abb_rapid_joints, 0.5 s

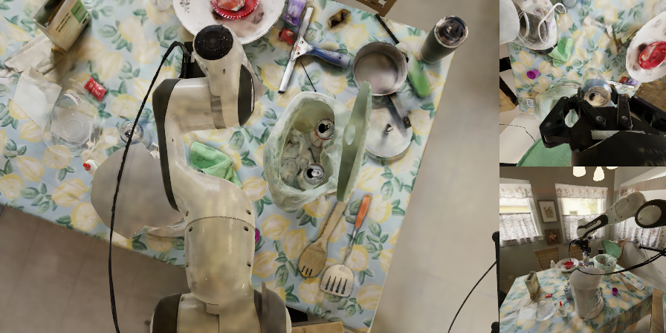R joints -2 32 -4 -80 -6 114 98, 716 -90 318, 1 -12 -99, 98 -18 3, 66. Camera 367 -67 1544, 14 -2 -99, -10 -99 1
MoveAbsJ [-2.2,32.4,-3.7,-80.3,-6.0,114.3,98.5], vmax, fine, tool0;
g_MoveTo 66.0;

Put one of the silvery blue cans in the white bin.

MoveAbsJ [-8.8,23.8,-9.9,-89.3,-3.3,112.6,101.9], vmax, fine, tool0;
g_MoveTo 64.9;
